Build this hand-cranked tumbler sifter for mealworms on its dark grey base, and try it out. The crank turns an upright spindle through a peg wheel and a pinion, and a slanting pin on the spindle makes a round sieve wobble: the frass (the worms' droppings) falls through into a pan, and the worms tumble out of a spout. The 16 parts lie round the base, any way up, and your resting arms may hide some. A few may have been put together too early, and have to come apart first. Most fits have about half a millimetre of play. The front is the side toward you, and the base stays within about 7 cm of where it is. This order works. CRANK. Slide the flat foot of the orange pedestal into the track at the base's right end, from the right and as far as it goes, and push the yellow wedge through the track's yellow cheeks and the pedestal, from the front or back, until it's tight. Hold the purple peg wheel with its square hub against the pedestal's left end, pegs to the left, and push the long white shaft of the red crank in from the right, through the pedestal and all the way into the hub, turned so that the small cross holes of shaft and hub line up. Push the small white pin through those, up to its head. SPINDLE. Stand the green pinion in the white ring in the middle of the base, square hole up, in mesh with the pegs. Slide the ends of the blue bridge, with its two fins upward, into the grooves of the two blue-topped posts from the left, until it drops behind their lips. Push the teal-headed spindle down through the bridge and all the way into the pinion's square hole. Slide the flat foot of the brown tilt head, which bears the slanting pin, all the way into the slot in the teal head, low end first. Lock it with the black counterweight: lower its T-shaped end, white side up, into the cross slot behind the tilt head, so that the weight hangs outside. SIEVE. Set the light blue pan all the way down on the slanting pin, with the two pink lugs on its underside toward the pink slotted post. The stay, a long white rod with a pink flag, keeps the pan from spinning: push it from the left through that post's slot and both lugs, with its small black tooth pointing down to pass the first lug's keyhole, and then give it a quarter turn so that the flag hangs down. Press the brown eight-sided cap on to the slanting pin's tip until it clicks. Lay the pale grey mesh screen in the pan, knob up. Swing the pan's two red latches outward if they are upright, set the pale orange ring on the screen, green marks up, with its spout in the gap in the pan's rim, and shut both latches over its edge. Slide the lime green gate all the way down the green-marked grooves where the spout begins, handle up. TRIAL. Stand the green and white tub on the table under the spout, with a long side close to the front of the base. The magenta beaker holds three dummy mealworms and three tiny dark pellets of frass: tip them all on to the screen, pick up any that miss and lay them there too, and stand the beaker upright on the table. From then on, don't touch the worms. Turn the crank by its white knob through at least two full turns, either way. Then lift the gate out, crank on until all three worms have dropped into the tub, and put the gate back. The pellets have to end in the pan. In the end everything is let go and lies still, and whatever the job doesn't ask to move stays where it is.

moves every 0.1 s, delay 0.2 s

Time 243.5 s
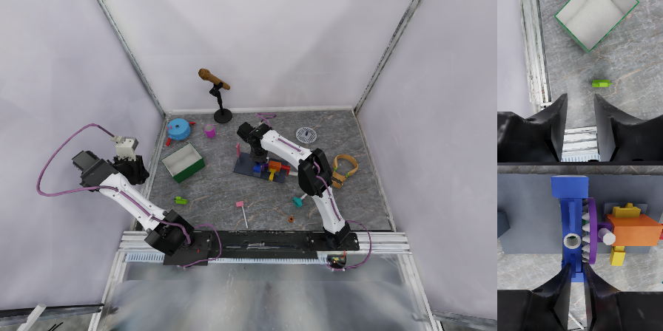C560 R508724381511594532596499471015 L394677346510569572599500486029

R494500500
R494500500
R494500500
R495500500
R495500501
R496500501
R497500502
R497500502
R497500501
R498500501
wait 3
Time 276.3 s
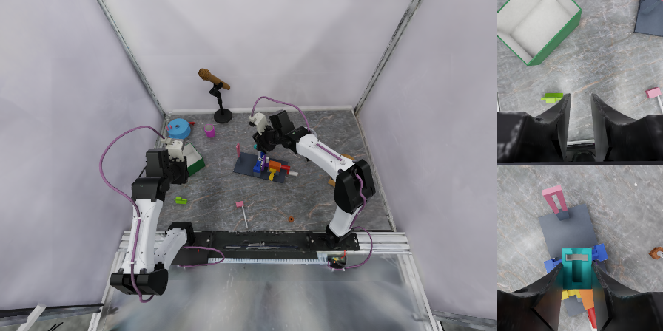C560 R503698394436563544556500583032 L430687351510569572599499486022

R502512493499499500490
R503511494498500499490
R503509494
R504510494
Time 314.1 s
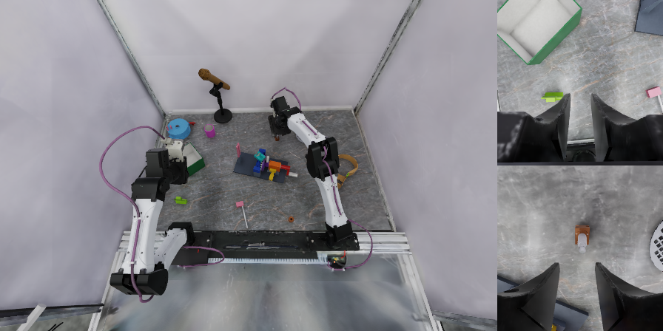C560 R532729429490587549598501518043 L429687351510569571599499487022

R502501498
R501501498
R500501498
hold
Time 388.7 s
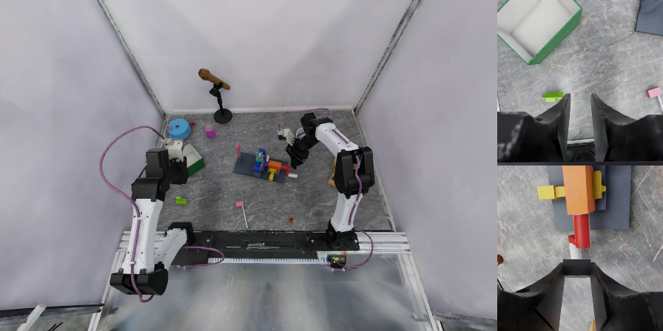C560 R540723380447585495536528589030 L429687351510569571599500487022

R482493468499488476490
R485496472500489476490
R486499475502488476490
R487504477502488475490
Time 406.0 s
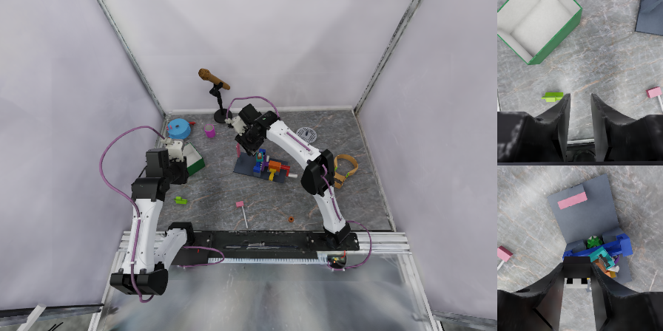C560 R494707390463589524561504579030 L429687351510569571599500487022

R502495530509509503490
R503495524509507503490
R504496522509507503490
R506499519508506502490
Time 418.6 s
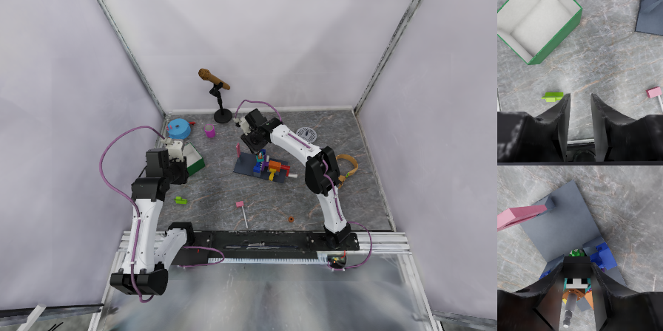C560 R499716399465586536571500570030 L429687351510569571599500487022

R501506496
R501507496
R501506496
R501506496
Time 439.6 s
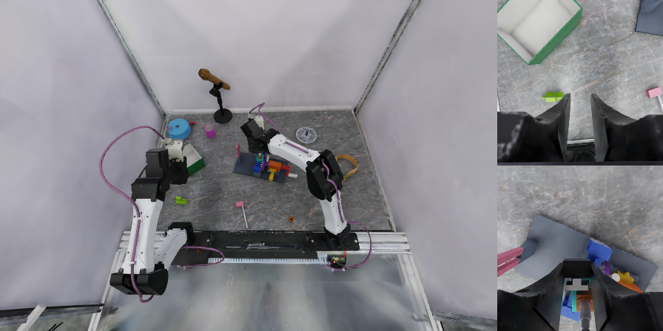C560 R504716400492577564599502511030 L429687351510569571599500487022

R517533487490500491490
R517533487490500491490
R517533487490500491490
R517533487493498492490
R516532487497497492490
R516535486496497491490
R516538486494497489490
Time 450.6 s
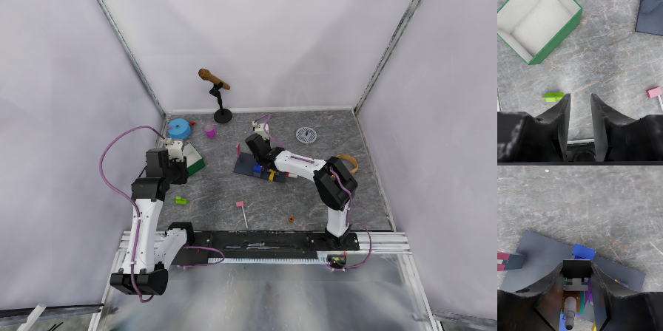C560 R509714398497555583600498506030 L429687351510569571599500487022

R492487503502498504490
R492490503502498503490
R493490503502499503490
R493491502501499503490
R494491502501499503490
R493491502501499503490
R493491503501499503490
R493490503502499503490
R493490503502499503490
R493490503502499503490
R493491502501498503490
R492494501500498503490
R491497500499498503490
R490499500498497504490
R490499500499497504490
R487498501499497505490
R485497502500497506490
R488496501500498505490
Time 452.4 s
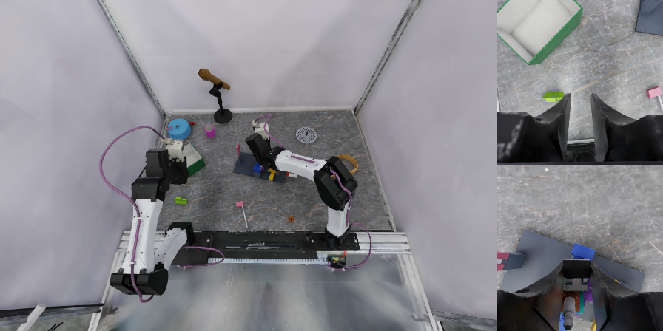C560 R509714398496556583600498506030 L429687351510569571599500487022

R491495501500499504490
R492494501500499504490
R491494501500499504490
R491495501500499504490
R491494501500499504490
R491494501500499504490
R491494501500499504490
R491494502500499504490
R490493502500499504490
R490494502500499504490
R492496500499499503490
R493498499498499502490
R494500498497499502490
R492498499497499503490
R490496499497499504490
R488493500498499505490
R487491501499499506490
R487490501500498505490
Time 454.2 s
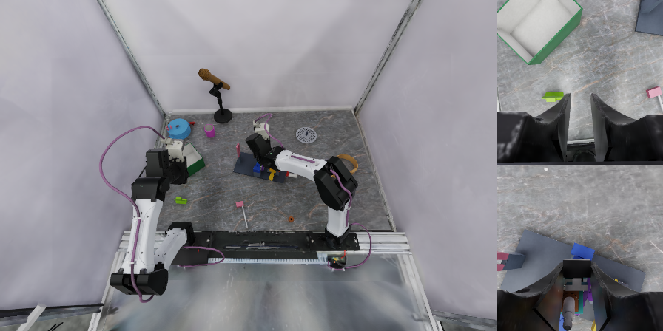C560 R510714398496556583600499505030 L429687351510569571599500487022

R487490501500498505490
R487491501500498505490
R487491501500498505490
R487491501500498505490
R487490501500498505490
R487490501500498505490
R487490501500498505490
R487491501500498505490
R488492501500498504490
R489494500499499504490
R488494500499499505490
R486494501499499505490
R485493500499499506490
R484493501500500506490
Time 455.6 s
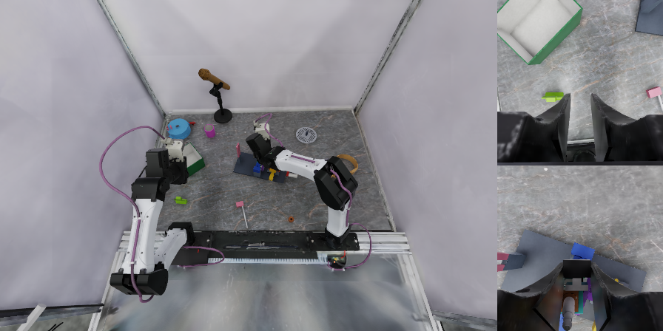C560 R510714398497556582600499505030 L429687351510569571599500487022

R484493501500499506490
R484493501500499506490
R484493501500499505490
R484493501500499505490
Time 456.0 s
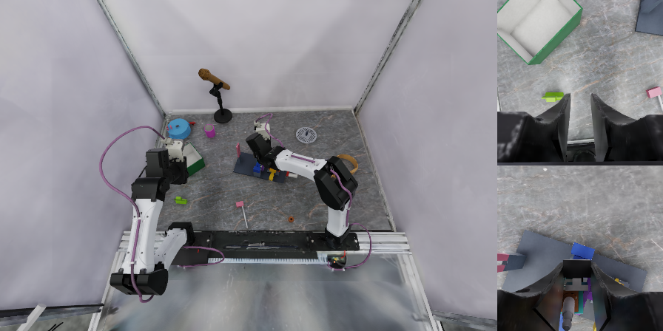C560 R510714398497557582600500504030 L429687351510569571599500487022

R484493501500498505490
R484493501500498505490
R484494501500498505490
R484495501500498505490
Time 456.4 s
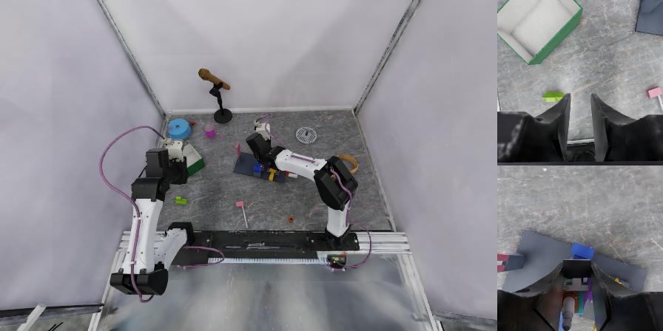C560 R510714398497557582600500503030 L429687351510569571599500487022

R484496501500498505490
R484497501500498505490
R483499501500498505490
R484502501500498505490
R484504501500498505490
R484507500499498504490
R484510500499498504490
R484512501499498504490
R484512501499498504490
R500500500500500500490
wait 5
R499496502
R499491505
R499485507500500500490
R498480509
R495480508
R493480508
R493480508503500502490
R493481508503500503490
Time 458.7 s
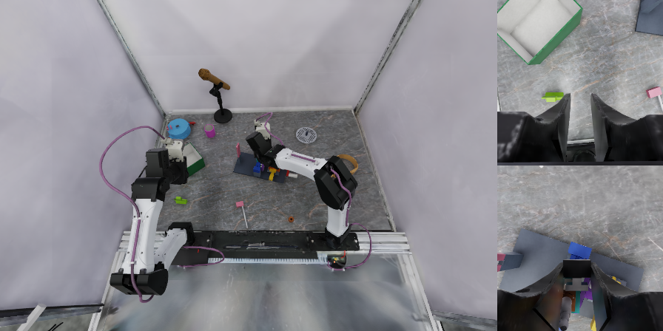C560 R511714398498559581600499503030 L429687351510569571599500487022

R493481508504500503490
R493481508504500503490
R493481508504500503490
R493481508504500503490
R493481508504500503490
R493481508504500503490
R493476516506504506490
R493471523508507509490
R492468525509508510490
R491465526510509511490
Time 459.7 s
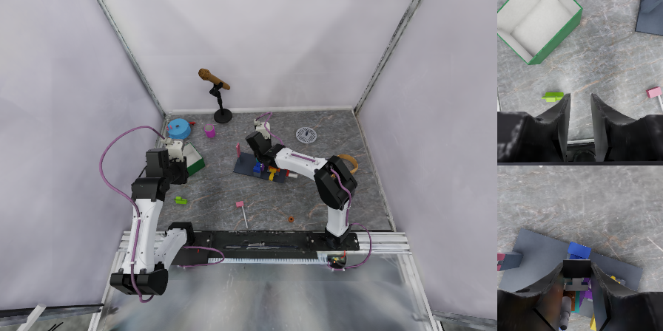C560 R511714398499559581600498503030 L429687351510569571599500487022

R487466523510506511490
R484467522510504511490
R484469522510503511490
R484469523511503511490
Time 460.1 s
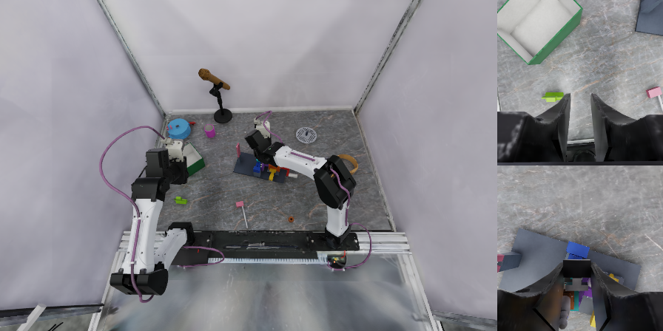C560 R511714398501561579600497501030 L429687351510569571599500487022

R484469523511503511490
R484469523511503512490
R484469523511503512490
R485469523511503511490
R484470522510503511490
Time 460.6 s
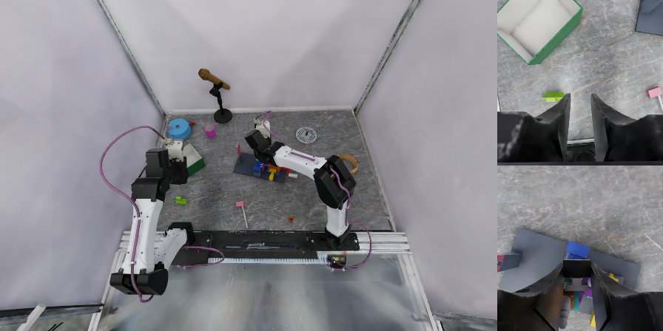C560 R511713398501561579600497501030 L429687351510569571599500487022

R487474519509503510490
R490481515508502508490
R495489510506502506490
R498493507504501503490
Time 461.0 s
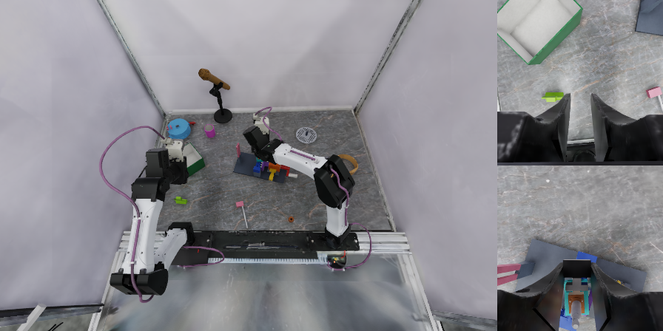C560 R508708401498557582600503499030 L429687351510569571599500487022

R500496505503501502490
R501499502
hold
R501502498
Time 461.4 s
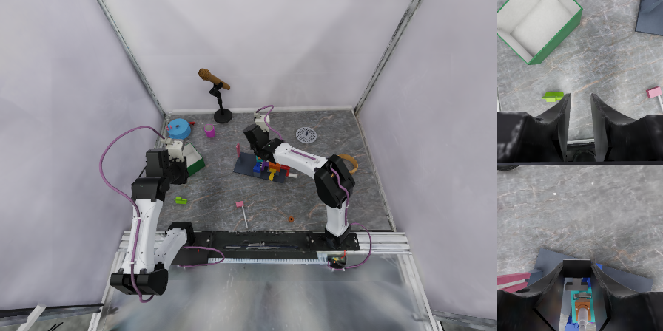C560 R507706404497553585600508498030 L429687351510569571599500487022

R501503497
R501504497
R501504497
R501504497
R501504497
R501504497
R501504498
R501503498
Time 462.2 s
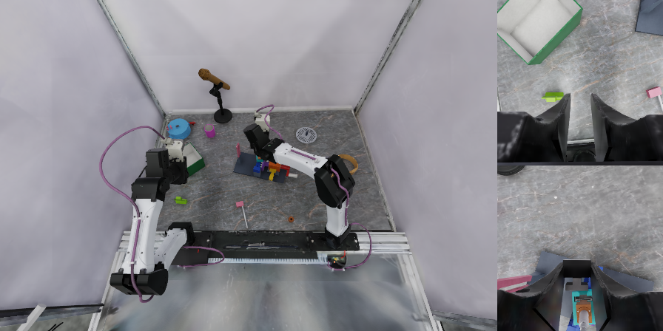C560 R507705404497552585600509498030 L429687351510569571599500487022

R501501499
hold
hold
hold
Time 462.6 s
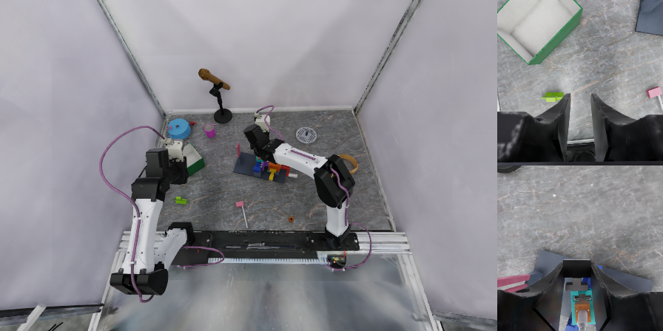C560 R507706404498553585600508498030 L429687351510569571599500487022

R500509492497497497490
R499515487495494495490
R500517486494494495490
R498514486494493495490
R495509486495492496490
R494509486495492497490
R495510485495492497490
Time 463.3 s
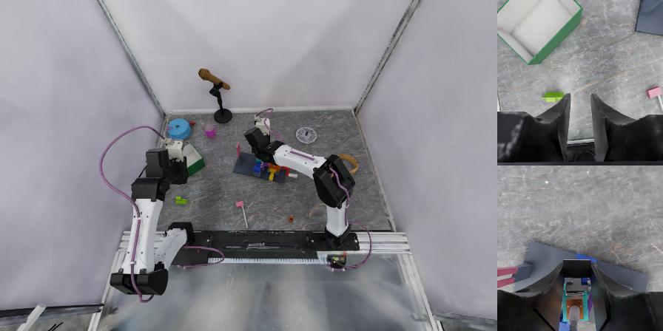C560 R509711401499557582600503500030 L429687351510569571599500487022

R495507487495493497490
R496499495498496499490
R496491502501499502490
R496490503
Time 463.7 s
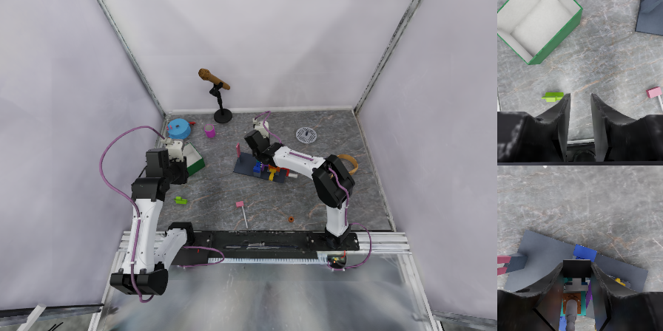C560 R509715399498560580600499503030 L429687351510569571599500487022

R495490503
R495490503
R495490503
R495490503
R495490503
R495490503
R495490503
R495490503
R495491502
R497493502
R498496501
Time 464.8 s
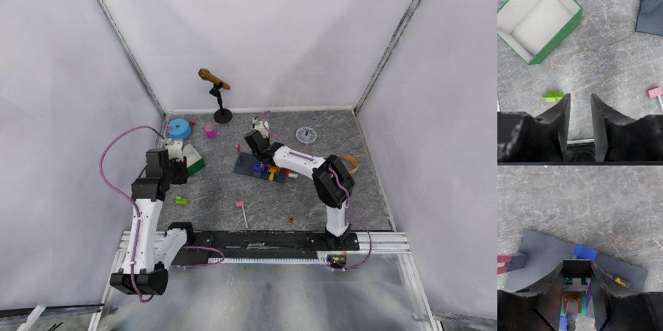C560 R508714399497560580600500504030 L429687351510569571599500487022

R499497500
R499496500
R500497500
R500497501
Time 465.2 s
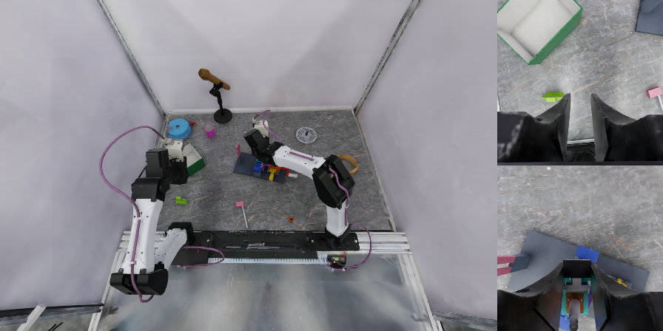C560 R508713399496560580600501504030 L429687351510569571599500487022

R500497500
R500497500
R500497500
R500497500
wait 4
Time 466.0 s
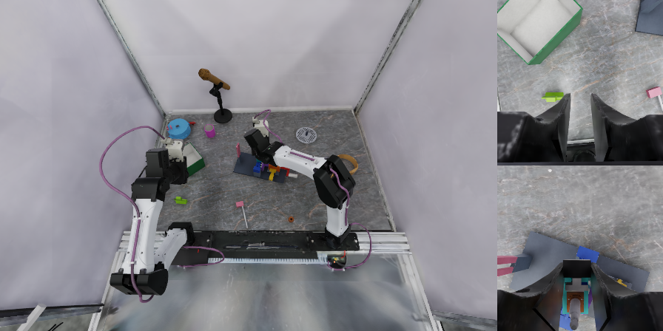C560 R508712399496559580600501504030 L429687351510569571599500487022

hold
R499503500500501500490
R497504499500502501490
R498505498499501500490
R499506496499500499490
R499506496
R499506496
R499506496
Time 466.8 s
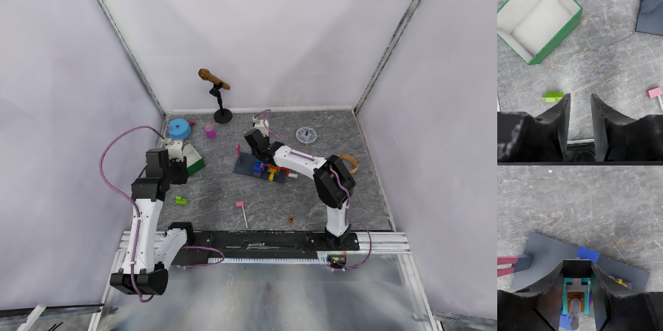C560 R508712399496559580600502504030 L429687351510569571599500487022

R499506496
R500506497
R501506498
R502505499
R503505499
R503505499
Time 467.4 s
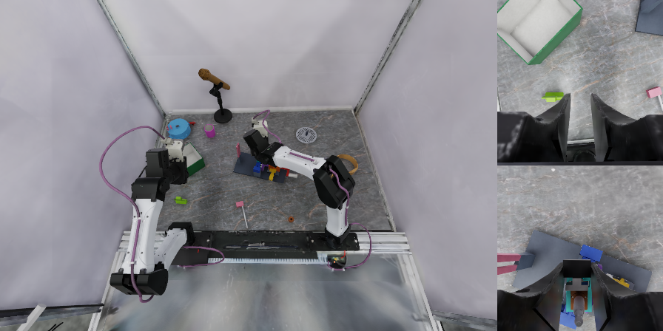C560 R507712399495559580600502505030 L429687351510569571599500487022

R503505499
R503505499
R502505499
R502505499
R502505499
R502505499
R502505499
R501505499
R501504499
R501503500
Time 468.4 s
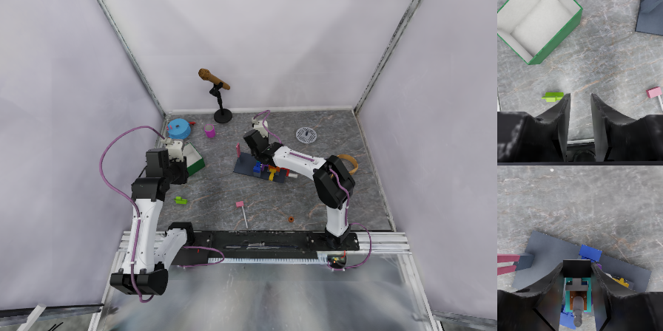C560 R507712399496559581600502504030 L429687351510569571599500487022

R501503499
R501503499
R500503500
hold
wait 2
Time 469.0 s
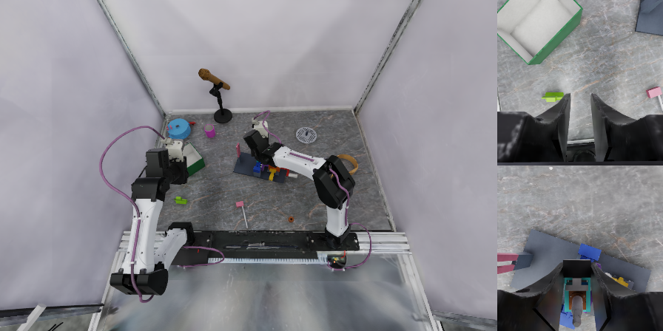C560 R507713398496559580600501504030 L429687351510569571599500487022

R501502500
R501502500
R501503501
R502503501
R502504501
R502505501
R501503502
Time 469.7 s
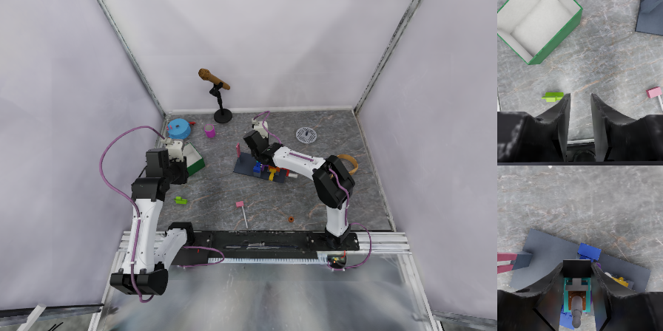C560 R507714398496560580600501504030 L429687351510569571599500487022

R500502502
hold
hold
R500501502
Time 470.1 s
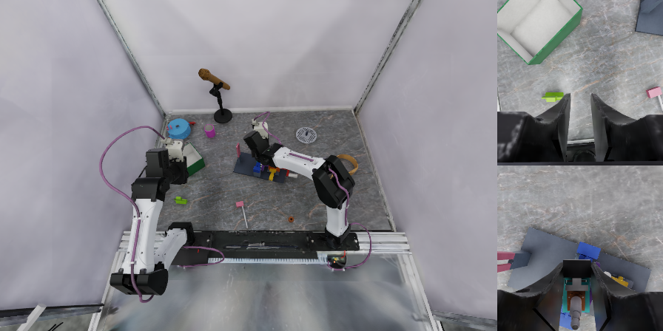C560 R508714398496560580600501504030 L429687351510569571599500487022

hold
R500501501
R499502500
R499503500
R499503500
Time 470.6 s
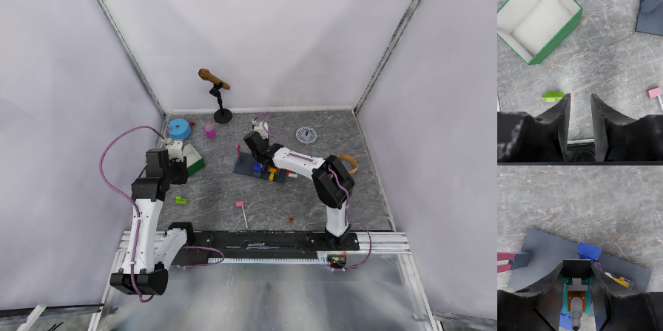C560 R508715398496560580600501504030 L429687351510569571599500487022

R499504500
R499505500
R499507500
R500508500
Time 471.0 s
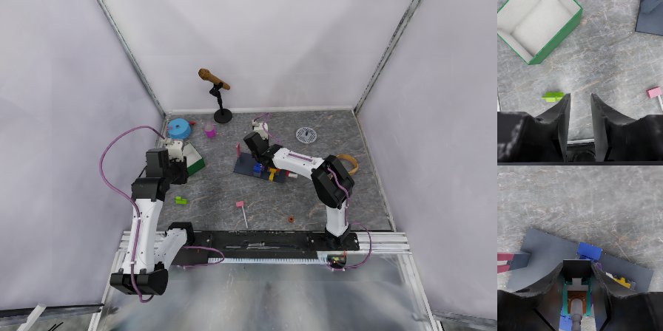C560 R507716398496560580600501504030 L429687351510569571599500487022

R500511499
R500513498
R500513498
R500500500500500500490
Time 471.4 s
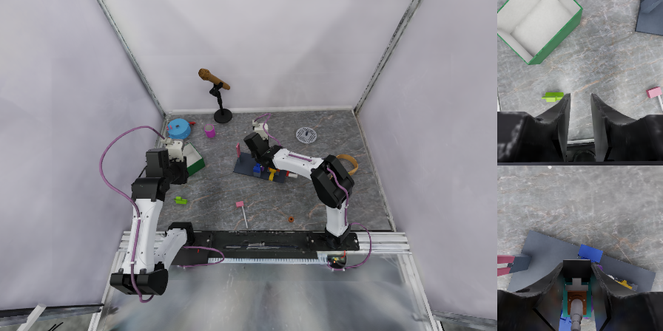C560 R507716399496558581600502504030 L429687351510569571599500487022

hold
R500500499
R500499499
hold
R501502498499500500490
R501505497497500499490
R502508496496500499490
R502511496495500499490
R502514495494500498490
R503516494493500498490
R503516494493500498490
R504519493492500498490
R504522492491500497490
R505525491490500497490
R505526490489500496490
R505526490488500496490
R505526491488500496490
R505526491487500496490
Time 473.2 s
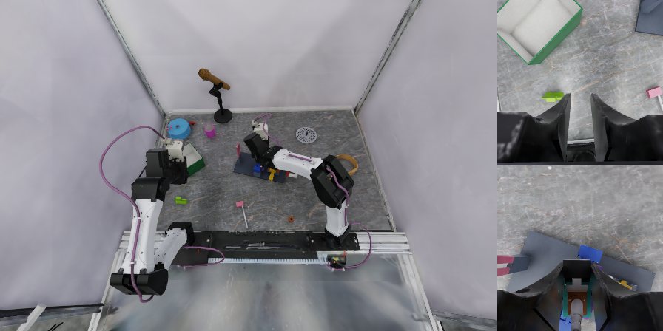C560 R507716399496558582600502504030 L429687351510569571599500487022

R505526491487500497490
R505526490488500497490
R505526490488499497490
R504526490490499497490
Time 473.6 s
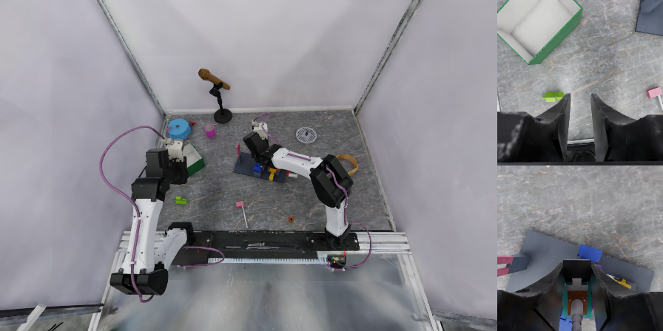C560 R507716399497559581600501503030 L429687351510569571599500487022

R503526489491498497490
R503525489492498497490
R503525489493498497490
R503525489494498497490
R503525489494498497490
R503523490493498498490
R503520492493498498490
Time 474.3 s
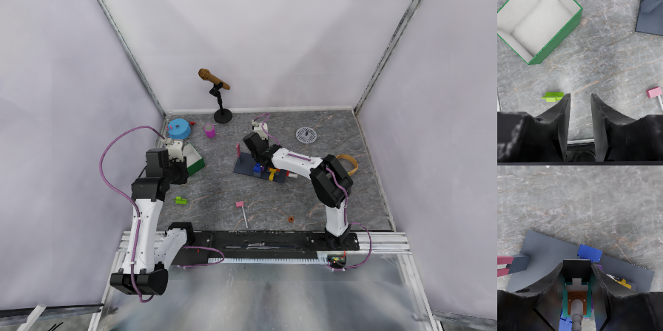C560 R507716399497559581600501503030 L429687351510569571599500487022

R502518493493498499490
R502516494493499499490
R502516494493499499490
R502517494493498499490
R502516494493498499490
R502516494493498499490
R502517494493498499490
R502517494493499499490
R502517494493498499490
R502516494493498499490
R502508495494500500490
R501499497495501501490
R504513492491500498490
R507524488488499496490
R507526488488498495490
R506525487488498495490
